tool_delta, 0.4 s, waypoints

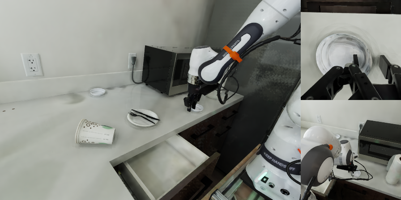R 284 377 750, 13 99 11, -76 17 -63, 40. Camera 396, 5 42 90, 99 -11 0

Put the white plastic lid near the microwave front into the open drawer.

R498500499500500500496
